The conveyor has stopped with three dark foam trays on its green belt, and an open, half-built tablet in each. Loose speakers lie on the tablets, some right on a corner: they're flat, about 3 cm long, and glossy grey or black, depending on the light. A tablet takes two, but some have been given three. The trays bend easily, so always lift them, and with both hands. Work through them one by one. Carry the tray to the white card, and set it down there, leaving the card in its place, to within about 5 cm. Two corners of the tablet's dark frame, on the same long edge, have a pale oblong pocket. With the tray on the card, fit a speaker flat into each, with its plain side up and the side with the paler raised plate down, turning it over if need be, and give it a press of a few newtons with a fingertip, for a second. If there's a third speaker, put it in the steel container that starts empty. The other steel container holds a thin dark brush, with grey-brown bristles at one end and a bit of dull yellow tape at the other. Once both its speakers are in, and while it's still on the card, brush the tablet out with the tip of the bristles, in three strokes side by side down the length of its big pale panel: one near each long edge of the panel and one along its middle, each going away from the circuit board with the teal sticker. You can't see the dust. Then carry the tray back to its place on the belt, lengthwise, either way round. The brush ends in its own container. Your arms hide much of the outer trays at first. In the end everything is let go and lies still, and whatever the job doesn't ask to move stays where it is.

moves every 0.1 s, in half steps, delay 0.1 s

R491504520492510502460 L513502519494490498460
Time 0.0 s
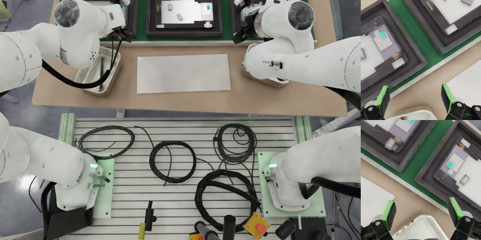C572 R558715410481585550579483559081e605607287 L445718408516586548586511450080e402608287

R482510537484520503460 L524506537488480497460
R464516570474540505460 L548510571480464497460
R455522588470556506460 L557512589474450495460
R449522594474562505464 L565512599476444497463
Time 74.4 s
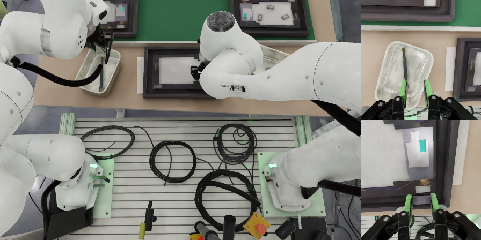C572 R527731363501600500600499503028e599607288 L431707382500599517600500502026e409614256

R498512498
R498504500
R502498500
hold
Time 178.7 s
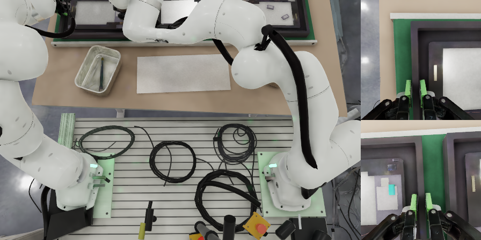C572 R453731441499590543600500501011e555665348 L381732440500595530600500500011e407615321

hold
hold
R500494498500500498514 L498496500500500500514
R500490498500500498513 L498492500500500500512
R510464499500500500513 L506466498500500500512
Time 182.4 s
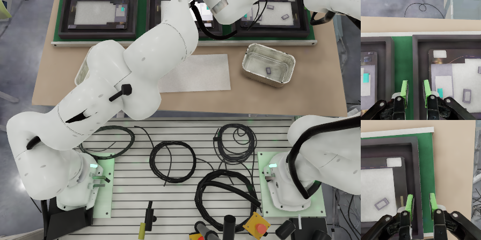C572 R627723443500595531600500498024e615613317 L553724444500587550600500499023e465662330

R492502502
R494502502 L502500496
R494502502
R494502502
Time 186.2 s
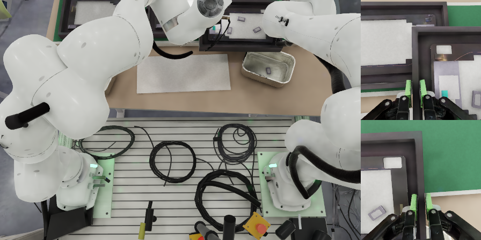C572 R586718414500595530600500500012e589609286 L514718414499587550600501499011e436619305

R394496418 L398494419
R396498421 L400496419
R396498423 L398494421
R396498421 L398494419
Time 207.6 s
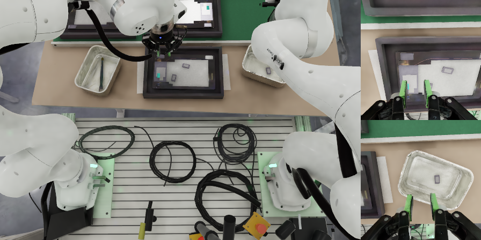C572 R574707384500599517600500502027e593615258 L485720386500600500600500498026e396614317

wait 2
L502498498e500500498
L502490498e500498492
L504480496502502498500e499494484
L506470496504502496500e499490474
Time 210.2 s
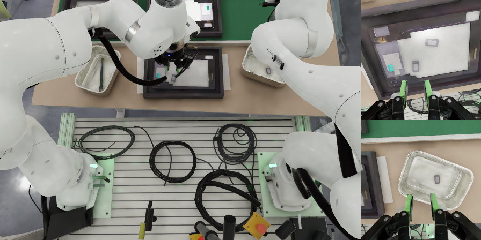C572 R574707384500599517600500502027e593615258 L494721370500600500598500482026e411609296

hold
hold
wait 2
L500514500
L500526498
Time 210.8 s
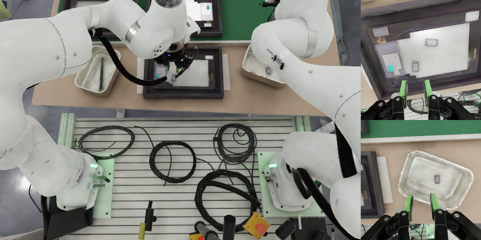C572 R574707384500599517600500502027e593615258 L494721370500600500598500482026e412609296

L498540496
L498542494
L500532496
L500520496
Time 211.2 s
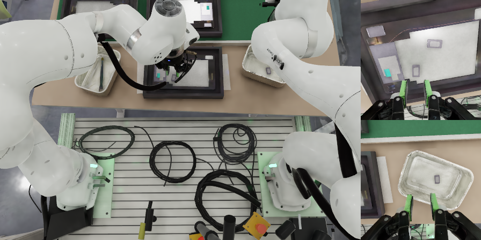C572 R574707384500599517600500502027e593615258 L493729369500600500598500482026e414609298

L500506498
hold
hold
hold
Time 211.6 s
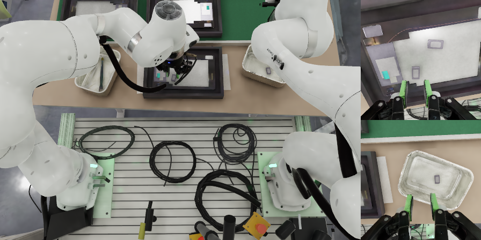C572 R574707384500599517600500502027e593615258 L494730369500600500598500482026e415610299

L500514502
L502524504500502500500
L502530506
L502522506
L500514504
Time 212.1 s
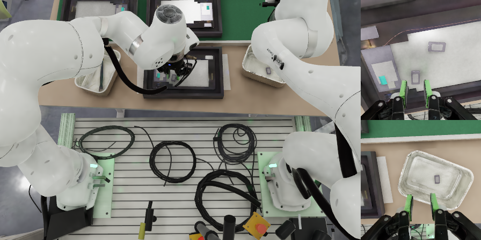C572 R574707384500599517600500502027e593615258 L494735370500600500598500481026e417610300

L502514504
L502516504
L502516504500502500500
L500512504
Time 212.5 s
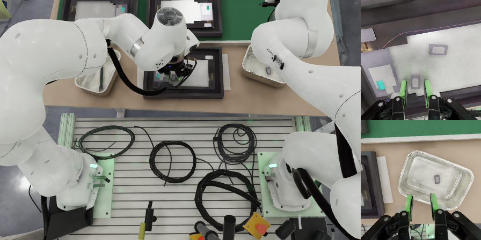C572 R574707384500599517600500502027e593615258 L494737370500600500598500481026e418611302

L500506504
L500504504
L500502502
hold
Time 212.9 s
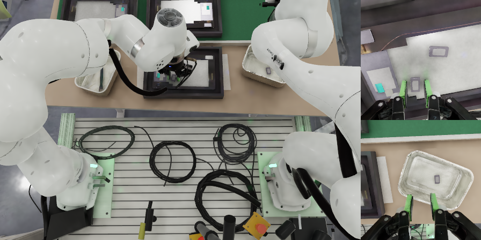C572 R574707384500599517600500502027e593614258 L494738370500600500598500481026e418611302

R488498501499508512512 L500500502500500500473
R474496505499516522512 L500500502500500500473
R454490508496528538510 L500500502500500500475
R437488509493540550500 L500500500500502502484
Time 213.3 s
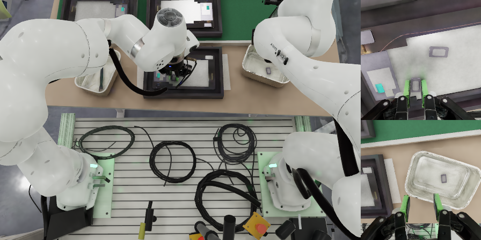C572 R569706385487598516598515489039e595614259 L494738371500600500598500481015e418611302

R431486508487540557500 L500482502500500502484
R433488509483540555500 L500466502500500500484
R431486508477538555500 L503450520493498484490
R429482510475536555500 L502446536484496467490
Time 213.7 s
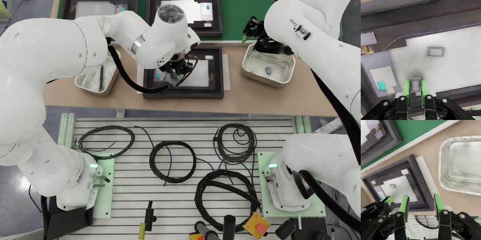C572 R555703387454588514577547457039e599611264 L495732372503600499598496481015e417610302

R431484508471532555500 L503450556478492453490
R433484509469532554500 L509454555479490449490
R431482508463528552500 L516454549481488447490
R431482508461524552500 L512454549483486445490
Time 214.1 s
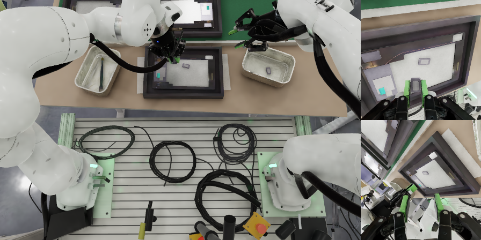C572 R541700388426566511541557429039e603609274 L496722384539591487591460492015e413610303

R431482510457520552500 L514452543487486445490
R435484513455520552500 L514452537489486443490
R433482511453514550500 L515450527493484444490
R433480511453510550500 L513448525497484444490
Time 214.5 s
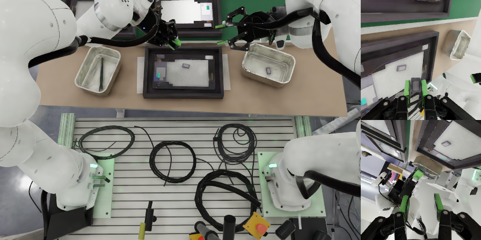C572 R527696390407537505511539408039e603608289 L498712393573567487568427507015e411610305

R435482511451504550500 L511448513501484444490
R437484511449502547500 L512446507505486444490
R439486509460498536500 L508448496509488442490
R442488507471498527500 L510448493513490443490
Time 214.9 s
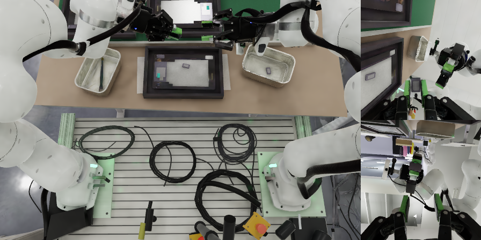C572 R514694392400505499501506400039e601609304 L501701395594533497533406510015e409610305

R452490504485498511500 L507454486515494451490
R462496500 L507464486514496459490
R480498501 L505472488509498472490
R492498500 L502484492507498482490
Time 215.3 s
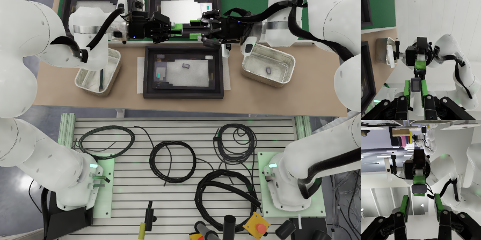C572 R506692392400500498502500400039e599610311 L502693393600503502503400502015e408610306

L502490494502500492490
L500494496
hold
hold
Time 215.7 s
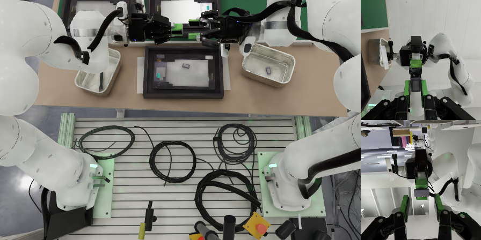C572 R506692393400500498502500400039e599610310 L502692392600500502500400500015e409611307

hold
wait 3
R494500500
R488500499
R484500501
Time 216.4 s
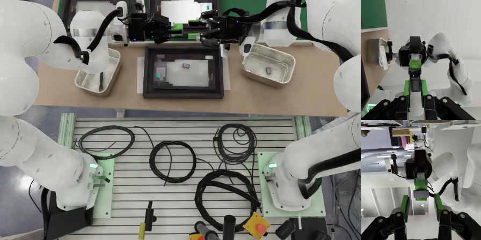C572 R505692392400500498502500400039e599610310 L502692392600500502500400501015e409611307

R482500503
R482502503
R484502503
R492502504
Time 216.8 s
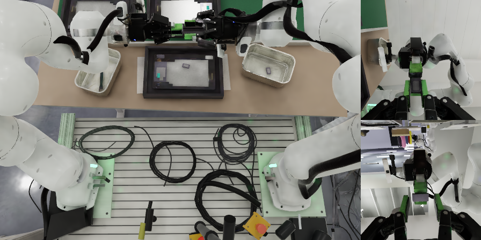C572 R502692392400500498502500400039e598610311 L502692392600500502500400501015e409611307

R496502504
R498502504
R498502504
R498502504
R498502504
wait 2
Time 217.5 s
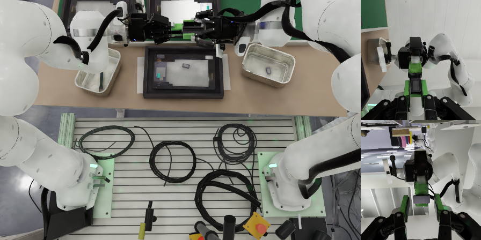C572 R502692392400500498502500400039e598611311 L502692392600500502500400501015e409610307

hold
hold
R500500500500500500461
R500500500500500500461
R500500500500500500464
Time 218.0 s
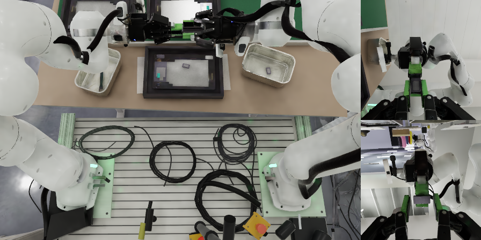C572 R502692392400500498502500400028e598611311 L502692392600500502500400501015e409610307

R500500500500500500473
R500500500500500500473
R500500500500500500473
R502500500 L498500500500500500514
R504500500 L496500500500500500511
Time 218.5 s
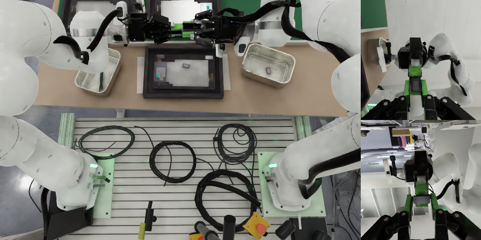C572 R502692392400500498502500400028e598610311 L502692392600500502500400501015e408610307

R520506503504500494490 L470502496500500504511
R534512506511500487490 L444506495500500508500
R536524510524496467490 L419516486498502530500
R527534511532492454490 L413526475495506550500
